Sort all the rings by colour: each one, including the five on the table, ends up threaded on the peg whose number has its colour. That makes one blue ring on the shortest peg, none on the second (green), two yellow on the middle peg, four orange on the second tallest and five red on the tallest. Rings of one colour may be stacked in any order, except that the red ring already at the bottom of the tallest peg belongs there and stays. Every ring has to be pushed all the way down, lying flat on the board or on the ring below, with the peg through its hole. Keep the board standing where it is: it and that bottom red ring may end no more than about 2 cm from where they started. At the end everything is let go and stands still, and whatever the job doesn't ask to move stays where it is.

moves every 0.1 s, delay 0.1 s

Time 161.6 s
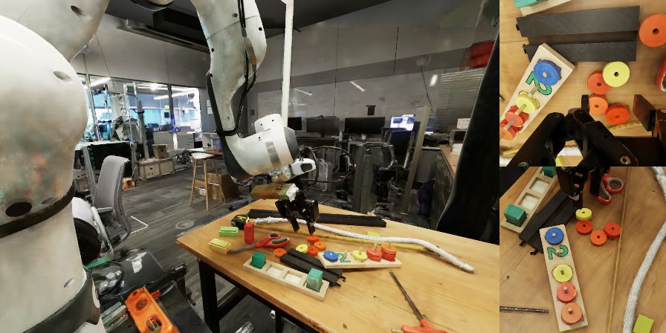C512 R538584399531595495435525572048e470438345

R491513501502496498500
R493513501502496498500
R493513502502497499500
R493511504502497499500
R491508503502498500500
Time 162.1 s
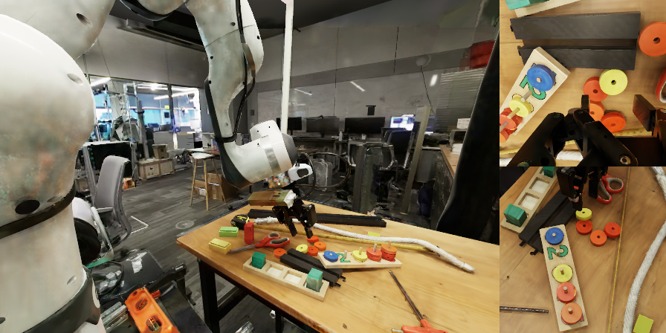C512 R537588398533594496433527570048e469440348

R491505503
R491503503
R492502503502498500500
R492501503502498500500
R492501503502498500500
R492501503502498500500
R492501503502498500500
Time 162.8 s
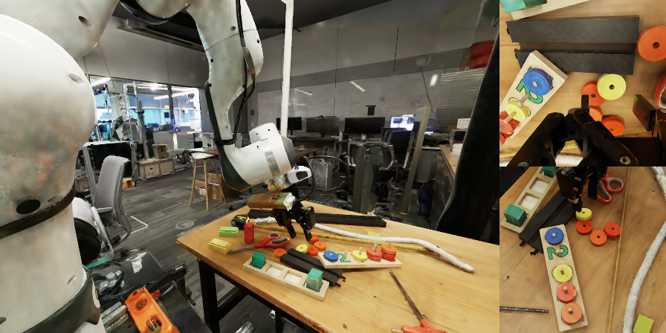C512 R536590398533594496433527569048e469441349

R493501502
R494501500
R496500499
R498500498
hold
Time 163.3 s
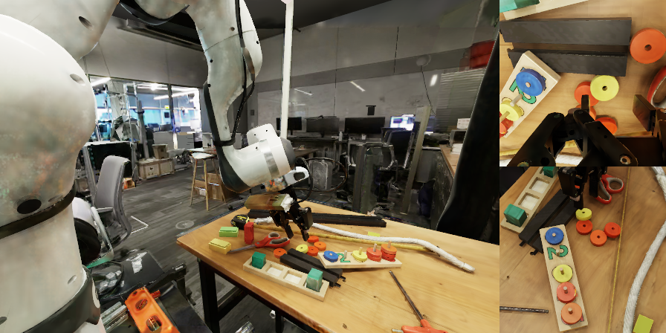C512 R534590399533594498432526568048e469441349

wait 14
R502504501
R504509502
R504509502
R505513502499500500500
R506516502
R507518502
R509519502
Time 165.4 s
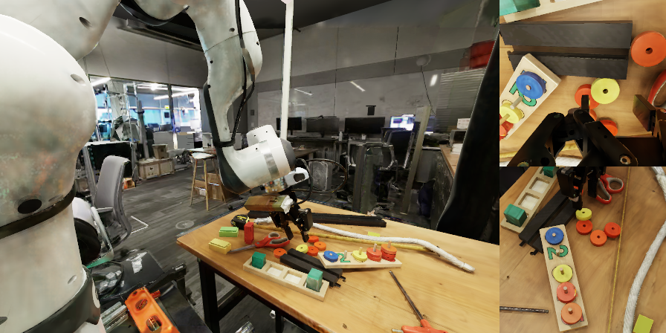C512 R534591399533594497432526568048e469442350

R509519503
R509519504
R508517503499500500500
R508515502
R507512502
